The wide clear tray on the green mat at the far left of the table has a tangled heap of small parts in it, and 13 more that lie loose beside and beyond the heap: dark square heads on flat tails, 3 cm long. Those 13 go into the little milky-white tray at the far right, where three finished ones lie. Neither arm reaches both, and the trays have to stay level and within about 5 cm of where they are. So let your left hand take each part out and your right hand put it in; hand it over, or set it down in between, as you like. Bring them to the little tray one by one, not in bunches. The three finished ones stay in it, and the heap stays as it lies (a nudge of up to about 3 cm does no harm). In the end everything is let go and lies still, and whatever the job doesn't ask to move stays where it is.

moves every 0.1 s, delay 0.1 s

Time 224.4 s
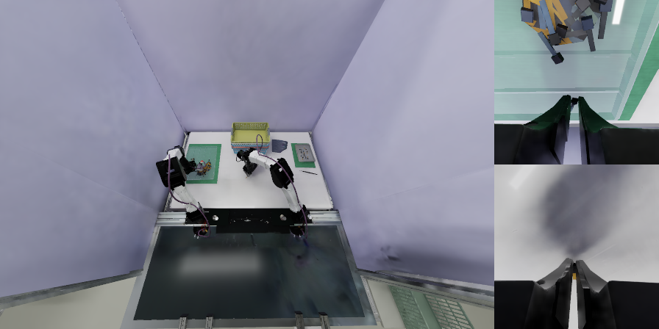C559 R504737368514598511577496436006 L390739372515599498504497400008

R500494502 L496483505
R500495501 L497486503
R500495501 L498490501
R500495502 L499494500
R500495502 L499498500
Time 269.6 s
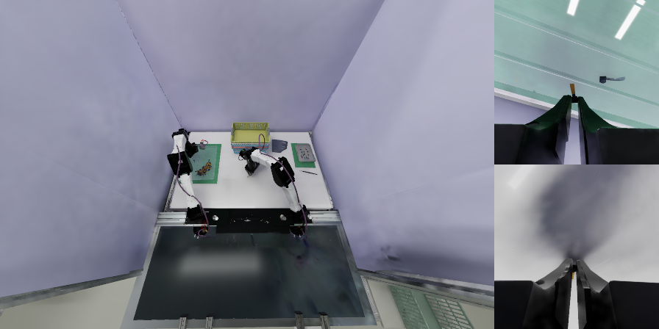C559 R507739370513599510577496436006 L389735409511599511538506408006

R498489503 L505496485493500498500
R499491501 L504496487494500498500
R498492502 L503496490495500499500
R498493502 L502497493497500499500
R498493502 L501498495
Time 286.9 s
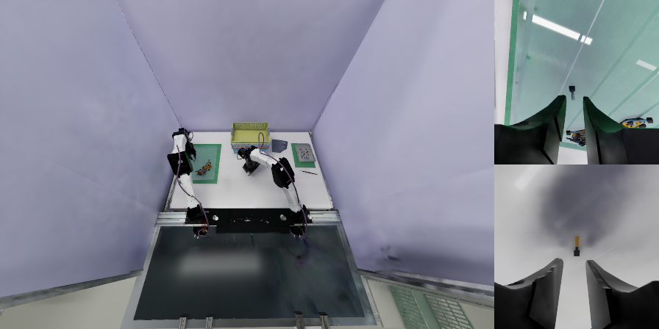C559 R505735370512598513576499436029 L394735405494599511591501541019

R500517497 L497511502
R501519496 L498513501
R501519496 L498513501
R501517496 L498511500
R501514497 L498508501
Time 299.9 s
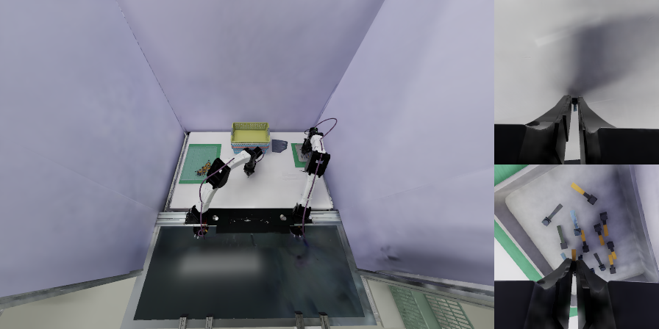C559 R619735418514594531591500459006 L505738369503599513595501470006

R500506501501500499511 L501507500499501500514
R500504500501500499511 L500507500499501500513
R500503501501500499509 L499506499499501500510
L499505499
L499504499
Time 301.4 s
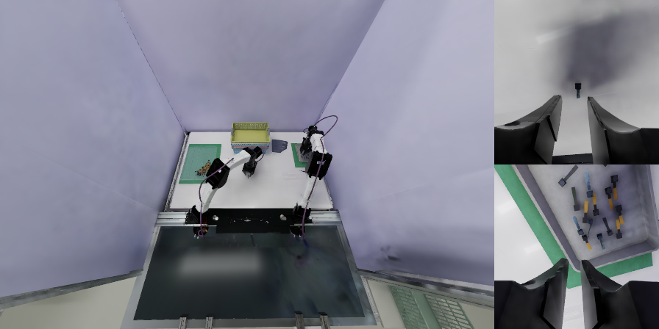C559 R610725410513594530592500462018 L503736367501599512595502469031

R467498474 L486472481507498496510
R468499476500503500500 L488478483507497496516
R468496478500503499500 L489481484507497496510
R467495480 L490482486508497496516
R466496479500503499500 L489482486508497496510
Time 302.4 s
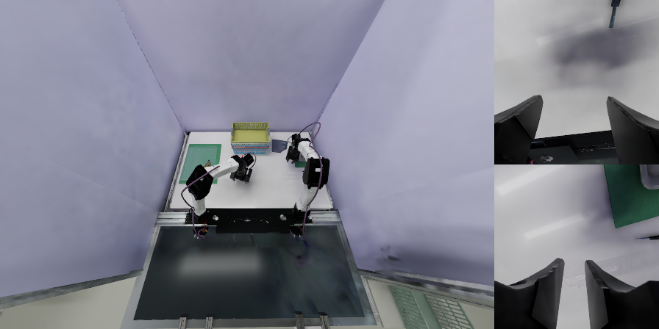C559 R581724388509596526594500465027 L489728349503598518596502473077

R464501478498504499500 L487485485508496496506
R464501479498504499500 L488486485508496497500
R464501480498504499500 L487487485507496497500
R464502479497504499500 L487487485507496497500
R464502479497505499500 L486488484507496497500
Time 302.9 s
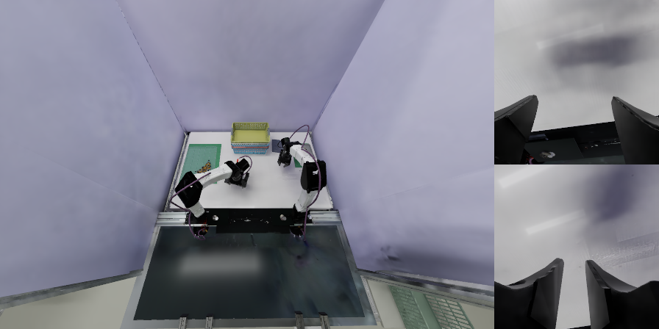C559 R565725381508597525594501467028 L482726341504597523597502475085

R464503480496505499500 L486489484507496497500
R464504479495505499500 L487489484507497497500
R464504480495505498500 L487490486506496498500
R464505481495505498500 L488491488506496498500
R463505484495505497500 L488493489506496498500
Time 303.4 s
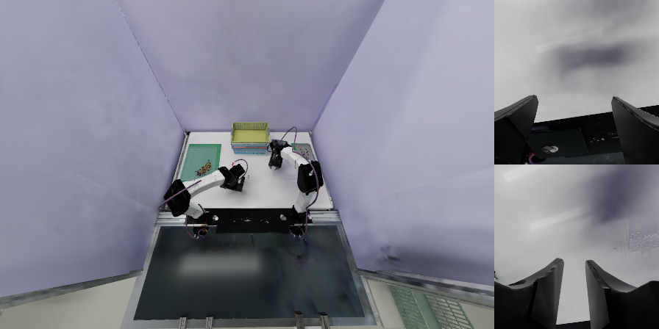C559 R548725375505597524595503468028 L476724334506596528597501477085

R462505488495505497500 L488494488505496499500
R461506492495505497500 L489494489504497499500
R461509493494505497500 L490494491504497499500
R462510493494505496500 L489495491503497500500
R462510494494504496500 L489496491503497501500
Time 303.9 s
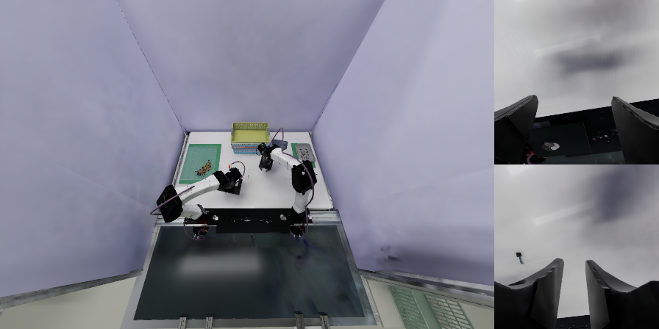C559 R530725371503597522595504469028 L473723330507595531598500479085

R464509495494504496500 L490496492503497501500
R467509496494504495500 L490497492503497501500
R473509497494504495500 L489497493502497501500
R477510497494504495500 L490497494502497501500
R483512496494504495500 L490497494502497501500
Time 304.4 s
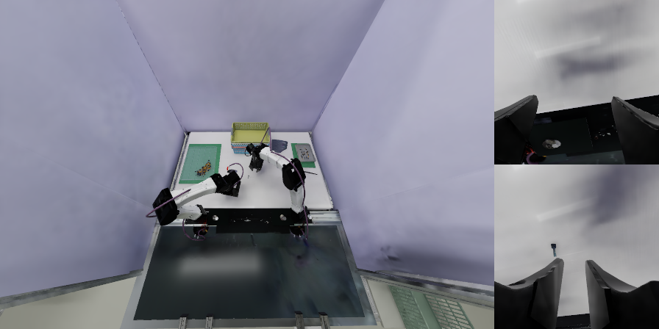C559 R514726372502598521595504469028 L471723327507594533598500480085

R487512496494503495500 L491497494502498501500
R490513495494503495500 L491497494502498501500
R492514495495503495500 L492497495502498501500
R494514495495502495500 L491497495502498501500
R495515495495502495500 L491497495502498501500
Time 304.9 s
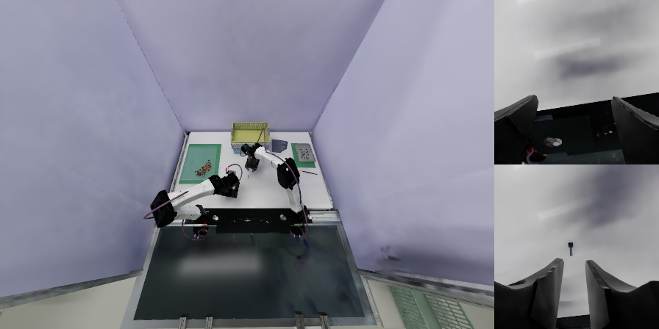C559 R508727372503598519595504468028 L469722325507594534598500480085

R496515497496502496500 L491497495502498501500
R497516497496502496500 L491497495502498501500
R499517496496502496500 L491498495502498501500
R499519496496502496500 L491498495502497501500
R500517497496502496500 L492498496502497501500
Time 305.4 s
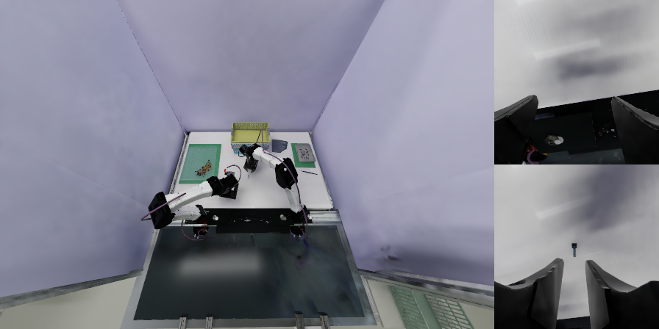C559 R506729372504598518594502467028 L468722324508593535598499480085

R500516497496502496500 L494498498501498502500
R501514497496502496500 L494498499
R501513497497501496500 L495498499
R500512497497501497500 L495498499
R501512497497501497500 L496498500
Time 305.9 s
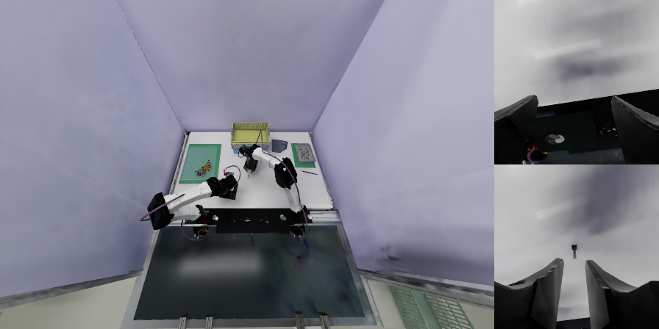C559 R506730371504598517594502467028 L467722323507593536598500481085

R501510498497501497500 L498498500
R501506499498501497500 L499498501
L500498501
R501497499 L501498501
R502497498 L502499501
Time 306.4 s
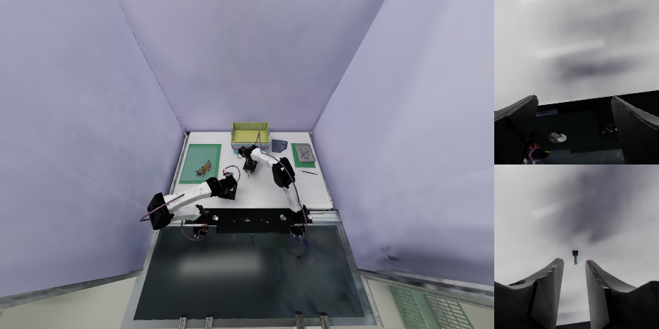C559 R505734371506599515594499466028 L466722323505593536598502482085

R503498499 L502499501
R502498500
R501498501
R501498501
R500498502
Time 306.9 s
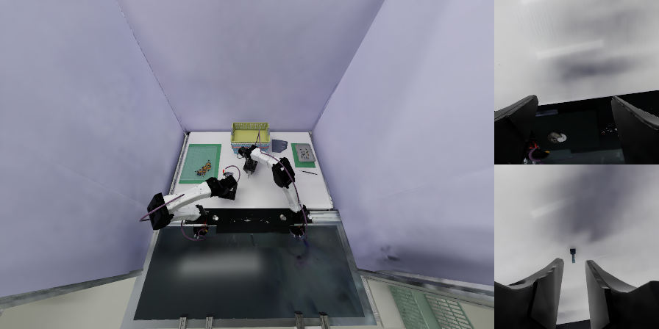C559 R506734371507599514594498466028 L466722323505593536598502482085

R500498502
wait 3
R498505499
R498510498
R497513497
R498516496
R499518496
R500516497
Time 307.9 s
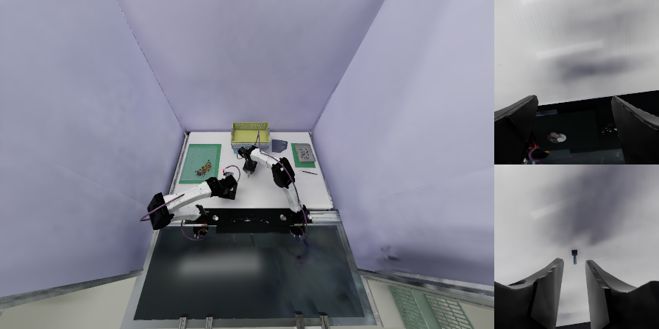C559 R505735370507599515594498466028 L466722323505593536598501482085

R501517498
R501518497
R502519497
R502519497
R502517497
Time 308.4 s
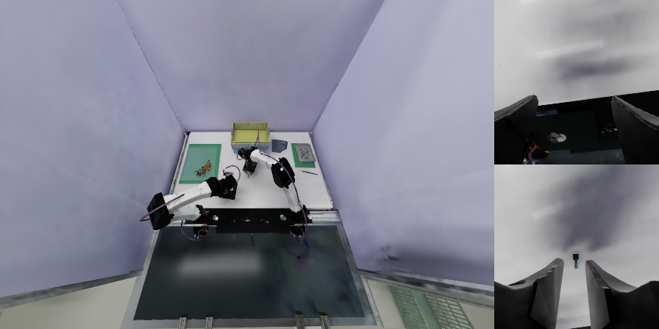C559 R505737371507599516594499466028 L466722323505593536598501482085

R502516496
R502515496
R503515496
R503514496
R503514495
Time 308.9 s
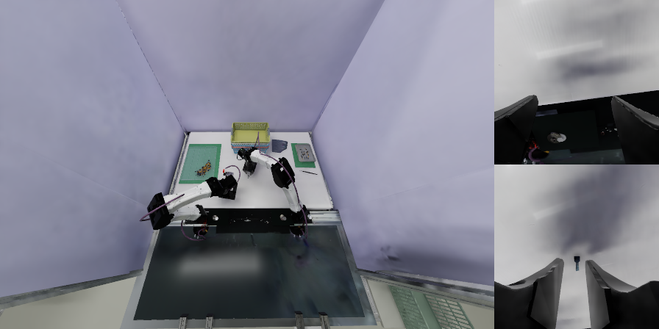C559 R504737371506598516594500466028 L466722323505593536598501482085

R503513496
R501509497
R500505499
hold
hold
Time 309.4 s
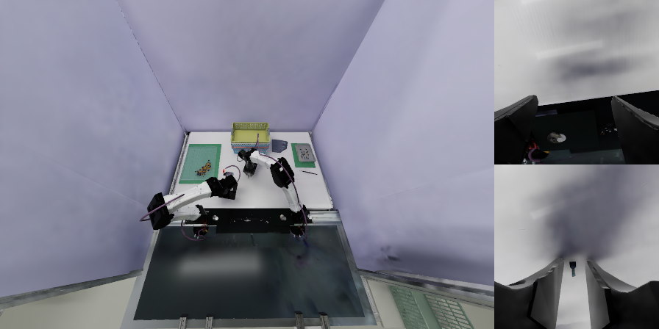C559 R505740370508599515594498466028 L466722323505593536598501482085

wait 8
R499501500500500500476
R499501500500500500476
R501501499500500500485
R502501498
R503501498
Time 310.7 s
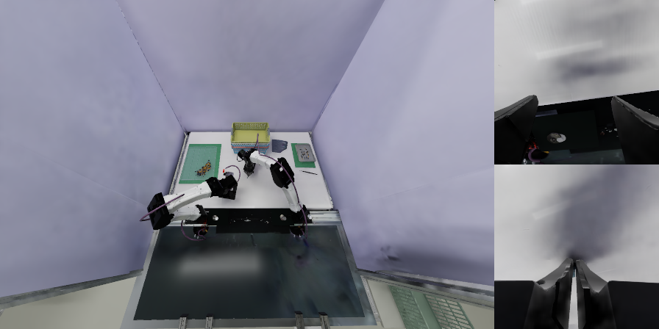C559 R505740370507599516594499466006 L466722323505593536598501482085

R503501498
R503495498
R503489498
R502484498
R502480499
R502480499
R499480502
R497480504
R496481505502500502500
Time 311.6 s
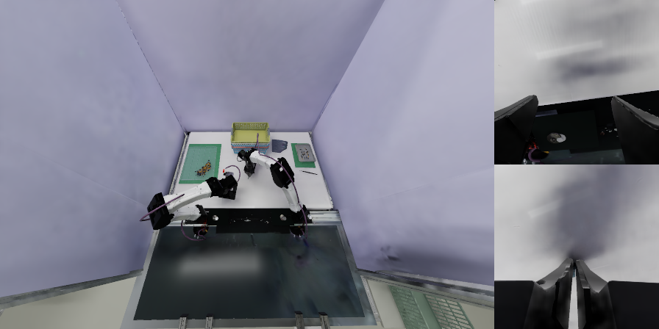C559 R506740369509599513594496466006 L466722323505593536598501482085

R496482505502500503500
R495482506502500503500
R496485505502500502500
R498488503
R500492501
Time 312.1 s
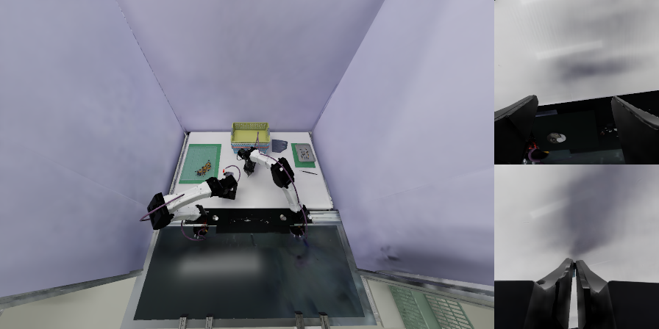C559 R505737370508599514594497466006 L466722323505593536598501482085

R501495500
R500496500
R500496501
R499496501
R499496501
R499496501
R500497501
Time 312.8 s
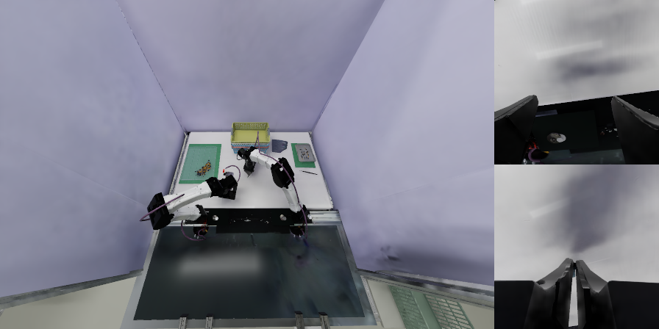C559 R505736370508599514594497466006 L466722323505593536598501482085

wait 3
R500502500
R500502500
R500502500
R500502500
R500502500
R500502500
R501502500
R508495500
R514488500501500500500
R528484499502500499500
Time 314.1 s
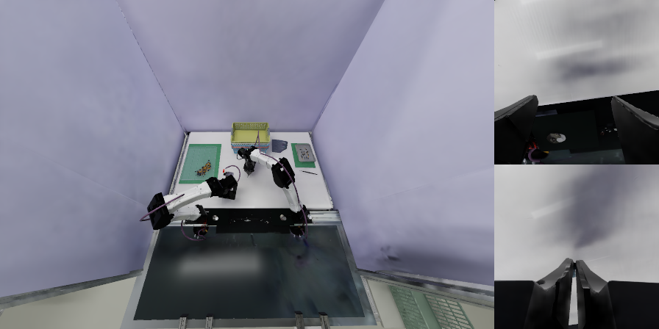C559 R505735370507599515594498466006 L466722323505593536598501482085

R538481499503500499500
R545483502504500499500
R546488505505499498500
R546494507506498498500
R545497508506498497500
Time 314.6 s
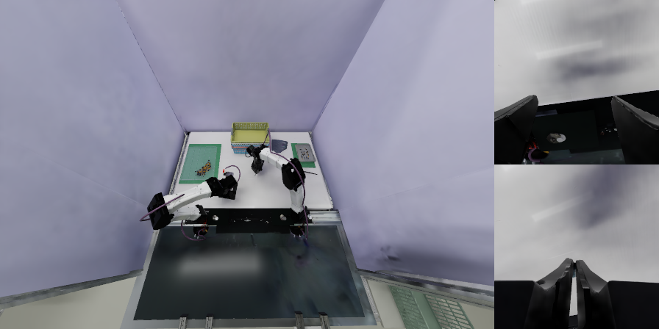C559 R520728369508598517593499463006 L466722323505593536598501482085

R544498511506498497500
R543496513506497497500
R544497515506497497500
R545498515506497497500
R544499516506497497500
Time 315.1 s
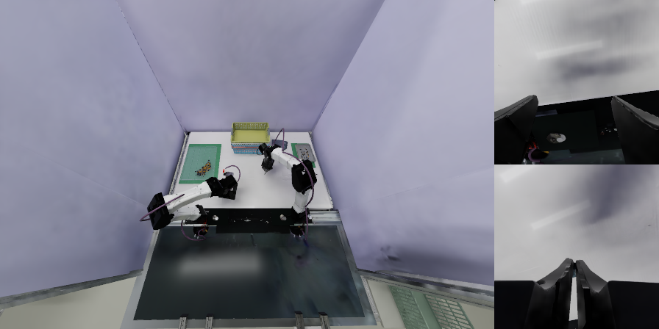C559 R538726372510597521592499462006 L466722323505593536598501482085

R544499517506497497500
R543499519506497497500
R543500520506497497500
R542500522506496496500
R541500523505496496500
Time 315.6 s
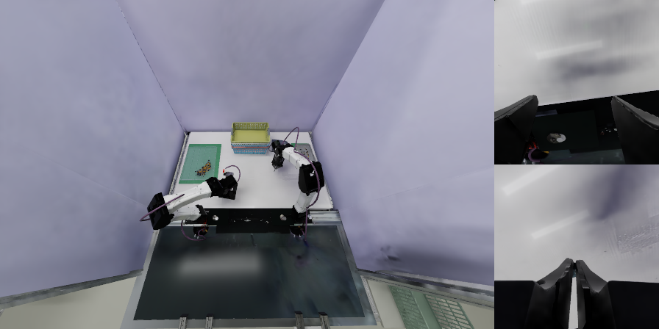C559 R556725377512596526591500460006 L466722323505593536598501482085

R540499525505496497500
R539499526505496497500
R537499529506496497500
R535498533506496498500
R533498538506496498500
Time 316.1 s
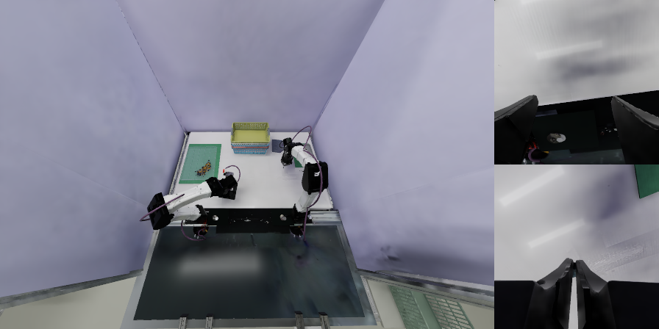C559 R573724383515594530591498459006 L466722323505593536598501482085

R533500540506496498500
R532505540505496499500
R532507538504496499500
R531506540504496499500
R531505542505496499500
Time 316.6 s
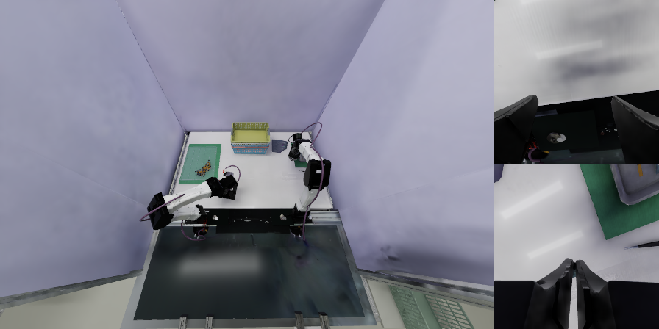C559 R588722394518592536591499458006 L466722323505593536598501482085

R531505542505496499500
R531506541505496499500
R531507542505497499500
R531507542505497499500
R530508543505497499500
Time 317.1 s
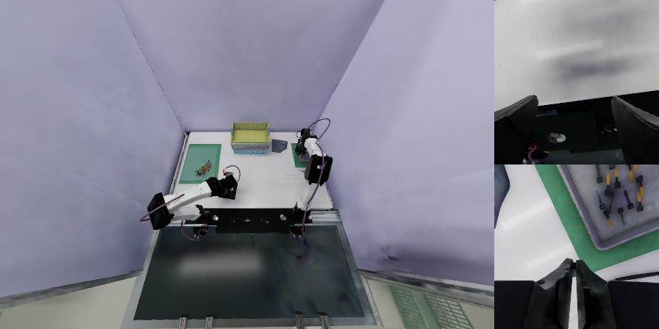C559 R602721407520589541591499458006 L466722323505593536598501482085

R530509542504497499500
R528511540504497499500
R526512537503497499500
R522515531501497500500
R519515528501497500500
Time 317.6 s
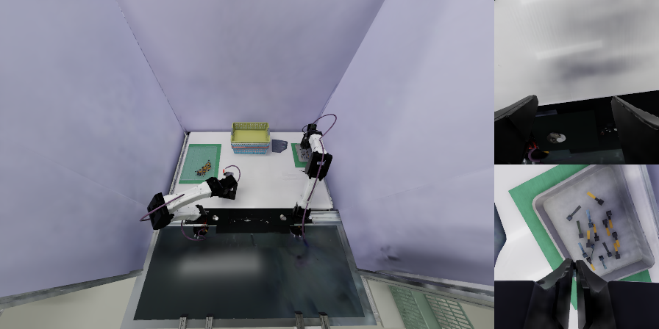C559 R615720421523585547590499457006 L466722323505593536598501482085

R515517523500497500500
R512518519499497500500
R509518516
R507518514499497501500
R506519511
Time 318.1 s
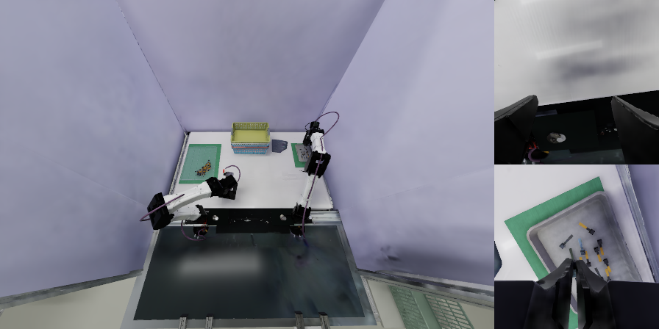C559 R621721429524584549591499457006 L466722323505593536598501482085

R505519510
R504519510500498501500
R503520510
R502521509
R502523510
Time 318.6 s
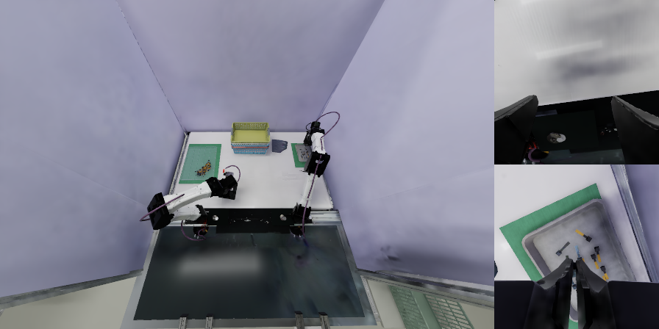C559 R623723430524584549591499458006 L466722323505593536598501482085

R502521509
R501518510
R501514510
R500514510
R500514510
R500514510
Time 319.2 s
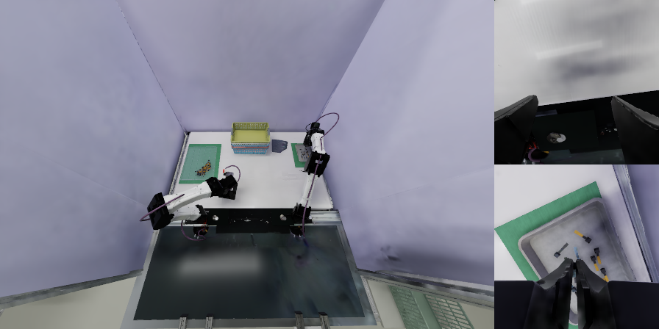C559 R624725430524585548591499458006 L466722323505593536598501482085

R500513508
R500509506
R501500505
R501494503
R501494502
